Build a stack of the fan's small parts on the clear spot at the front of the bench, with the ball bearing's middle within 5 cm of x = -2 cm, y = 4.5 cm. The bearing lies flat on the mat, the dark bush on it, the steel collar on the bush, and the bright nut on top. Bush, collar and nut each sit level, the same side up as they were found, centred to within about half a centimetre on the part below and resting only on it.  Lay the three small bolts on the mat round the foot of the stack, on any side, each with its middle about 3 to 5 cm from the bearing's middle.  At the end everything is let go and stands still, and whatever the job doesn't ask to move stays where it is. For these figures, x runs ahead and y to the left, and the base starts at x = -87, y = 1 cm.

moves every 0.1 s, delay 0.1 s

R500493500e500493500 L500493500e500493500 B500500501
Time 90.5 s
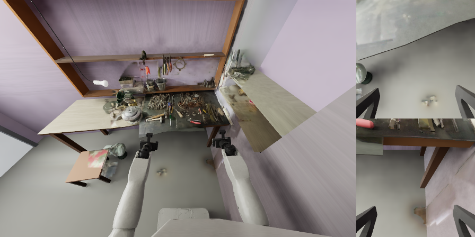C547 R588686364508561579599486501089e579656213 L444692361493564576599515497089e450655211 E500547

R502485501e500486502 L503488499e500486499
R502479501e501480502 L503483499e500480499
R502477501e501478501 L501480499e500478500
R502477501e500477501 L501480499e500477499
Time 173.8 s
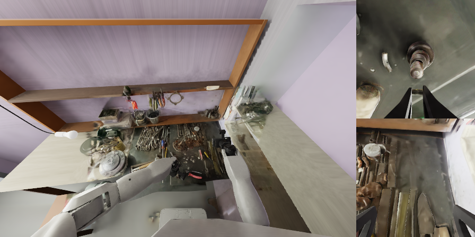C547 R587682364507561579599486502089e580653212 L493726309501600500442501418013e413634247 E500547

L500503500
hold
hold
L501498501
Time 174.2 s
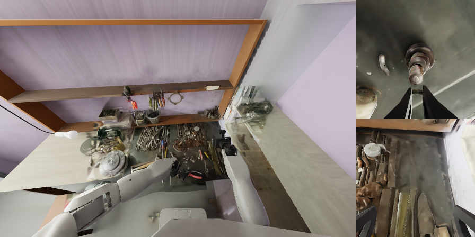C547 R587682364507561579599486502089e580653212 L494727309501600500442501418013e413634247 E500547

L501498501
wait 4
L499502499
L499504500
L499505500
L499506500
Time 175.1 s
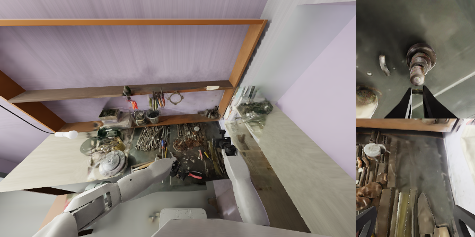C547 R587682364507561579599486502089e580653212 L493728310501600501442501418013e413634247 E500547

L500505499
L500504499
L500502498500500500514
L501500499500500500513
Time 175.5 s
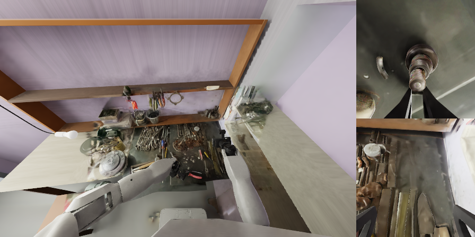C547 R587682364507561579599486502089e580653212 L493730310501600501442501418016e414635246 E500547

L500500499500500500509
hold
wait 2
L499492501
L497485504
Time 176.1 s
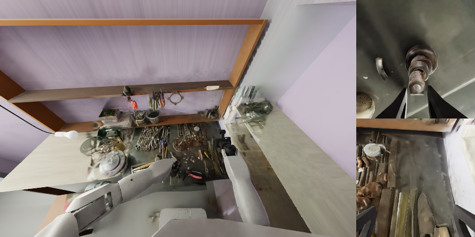C547 R587682364507561579599486502089e580653212 L494729309502600501442501418024e414635247 E500547

L501479510499500501500
L501477515
L502477530499499503500
L501480537498499504500
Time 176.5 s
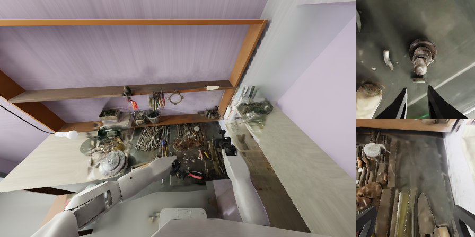C547 R587682364507561579599486502089e580653212 L493723313498600498442497419024e415633250 E500547

L503486529
L505488530499500502495
L503491530497500504495
L501493531497500504495
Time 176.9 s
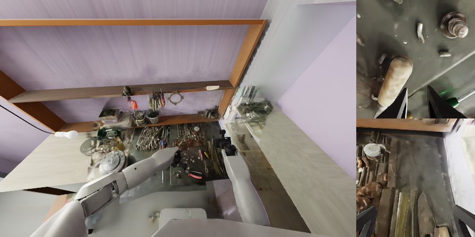C547 R587682364507561579599486502089e580653212 L493719324493600495443492418020e420632259 E500547

L506491537498500503495
L506493538497500504495
L504495533498499504500
L505497530498499503500
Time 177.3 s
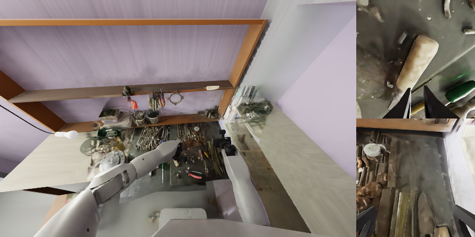C547 R587682364507561579599486502089e580653212 L494718338487599492444486419015e429630268 E500547

L505500526498500502500
L502503523498500503500
L503499513
L504503506
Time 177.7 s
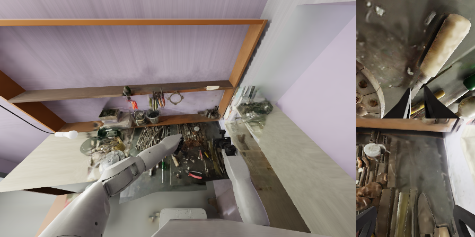C547 R587682364507561579599486502089e580653212 L495719346484598489444482419015e437629273 E500547

L502507504
L499510503499499501500
L499508502
L500506500
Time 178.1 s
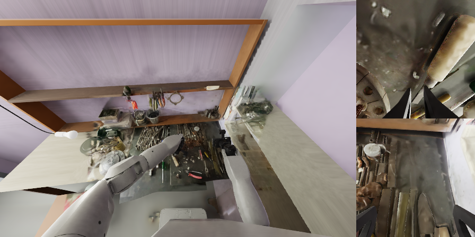C547 R587682364507561579599486502089e580653212 L494722346483598488445481419015e440629274 E500547

L502505498
L502505497
L501506496
L499505496
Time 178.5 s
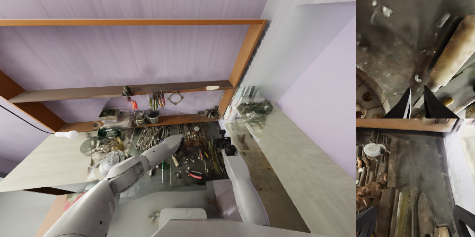C547 R587682364507561579599486502089e580653212 L495724346484598489445482419015e441630274 E500547

L499502498
hold
hold
hold
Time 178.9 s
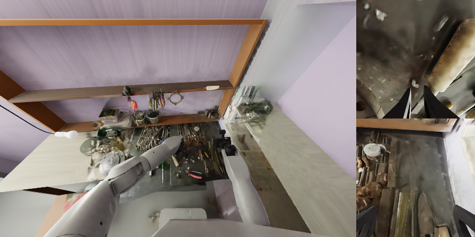C547 R587682364507561579599486502089e580653212 L495725345484598488445481419015e442630274 E500547

L500503500
L500506501
L500507500
L501506500
L501506500
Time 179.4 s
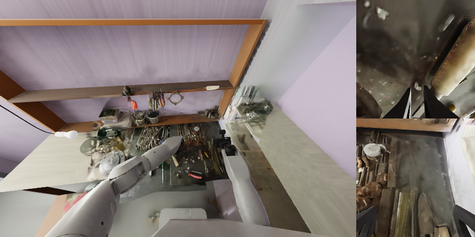C547 R587682364507561579599486502089e580653212 L495727346484598488445481419015e443630274 E500547

L500506499
L500505499
L500503499
L500501499500501500495
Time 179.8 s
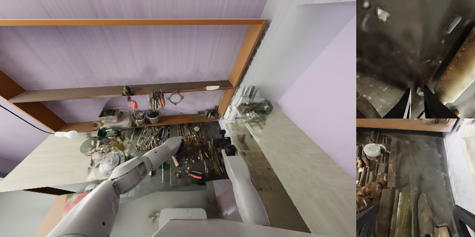C547 R587682364507561579599486502089e580653212 L495729346484598488445481419015e445631274 E500547

L500500499500501500495
L499500499500500500493
L499500500500500500495
L499500500500500500495
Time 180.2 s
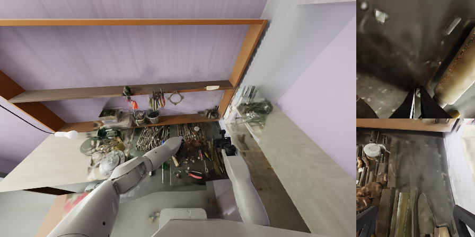C547 R587682364507561579599486502089e580653212 L495729346484598487445480419003e445631274 E500547

hold
hold
hold
hold
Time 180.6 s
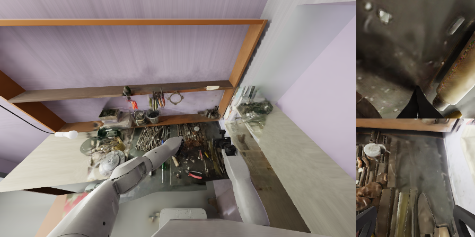C547 R587682364507561579599486502089e580653212 L495730346485598489444482419000e445631274 E500547

hold
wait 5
L499494502500500500507
L499488504500500500507
L500485504500500500518
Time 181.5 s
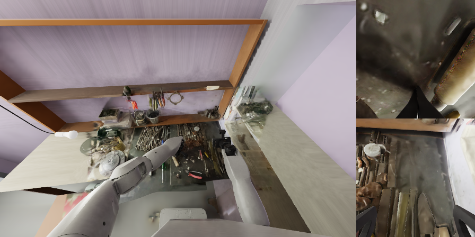C547 R587682364507561579599486502089e580653212 L496729345484598487444481419002e444630274 E500547

L500484505501500500516
L500488504501499500510
L500492502
L501496501
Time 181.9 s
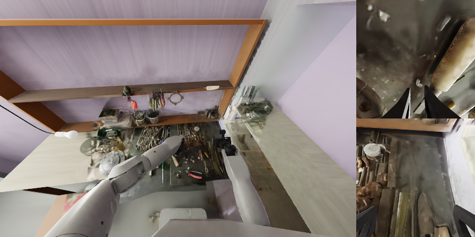C547 R587682364507561579599486502089e580653212 L496725346483598488444481420017e443630275 E500547

L500497502
L501498502
L501498501
L501497501
L500498501
hold
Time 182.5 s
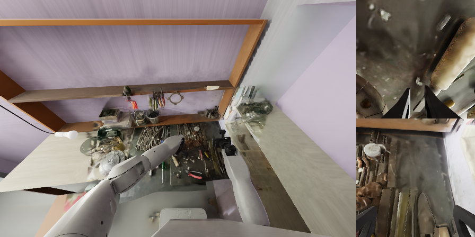C547 R587682364507561579599486502089e580653212 L496724346484598488444481419017e442630274 E500547

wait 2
L500501499503500498500
L501503498506499496500
L500506496508499495500
L497510492507499496500
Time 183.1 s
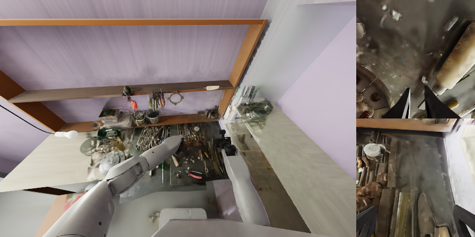C547 R587682364507561579599486502089e580653212 L497724348489599496445490417017e439630273 E500547

L496510493504499498500
L496509495
L498505498501500500500
L499502499
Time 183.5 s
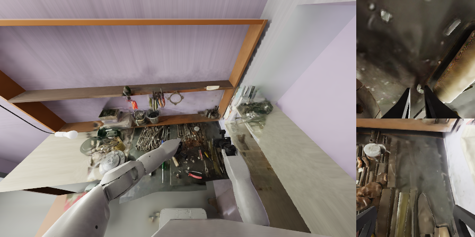C547 R587682364507561579599486502089e580653212 L495728346491600500445495416017e436632269 E500547

L500500499
hold
hold
hold
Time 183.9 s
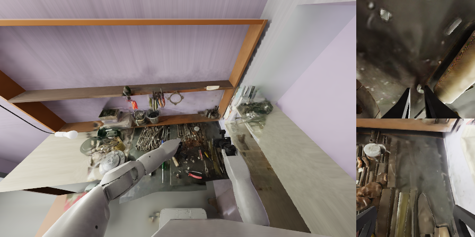C547 R587682364507561579599486502089e580653212 L495728346491600500445495417017e436632269 E500547

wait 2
L501502499
L502504499
L503506498
L502505498
L502504498
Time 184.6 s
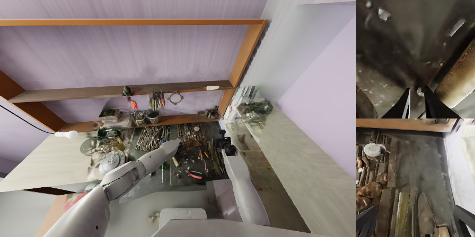C547 R587682364507561579599486502089e580653212 L496730346491600500445495416017e437632269 E500547

L501502499500500500495
L500500500500500500495
L500500500500500500492
L500500500500500500493
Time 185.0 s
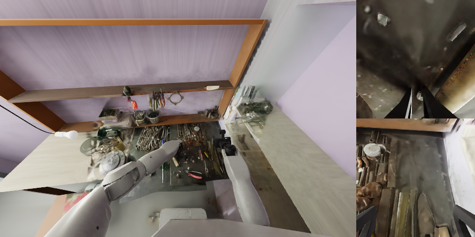C547 R587682364507561579599486502089e580653212 L496730345491600500446495416010e437633269 E500547

L500500500500500500495
L501500502501500500495
L502500502501500499495
L501499502501500499495
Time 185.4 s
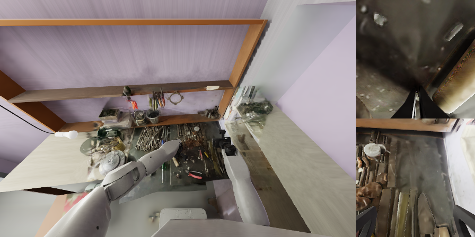C547 R587682364507561579599486502089e580653212 L495730345490600500446494416005e437632269 E500547

L501499502501500500505
hold
L501500502
L501500502
hold
L502499502
L501500502
L501500502
L500491504
L499483506
L500474501
L499468496
L502467482500501500500
L505468469
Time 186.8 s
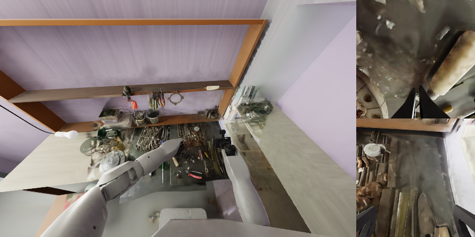C547 R587682364507561579599486502089e580653212 L498719343491600501445496417005e432631268 E500547

L508475464501501499500
L509485461
L507490463
L509493464500501500500
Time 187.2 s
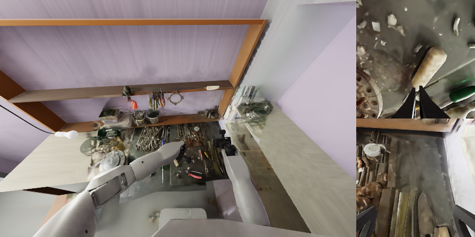C547 R587682364507561579599486502089e580653212 L502711329492600503444498417005e424631263 E500547

L510494465
L510496464500501499500
L511502462
L511506463500501500500
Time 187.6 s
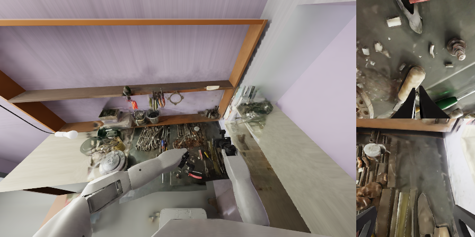C547 R587682364507561579599486502089e580653212 L507710317494600505443500418005e422633258 E500547

L512508465
L511514469500501500500
L508518476
L506518481500501500500
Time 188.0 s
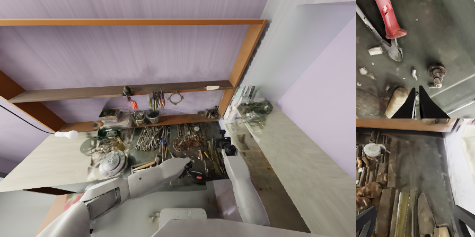C547 R587682364507561579599486502089e580653212 L511715306494600506443501418005e422636253 E500547

L504512487
L501511493
L500511497
L499512498
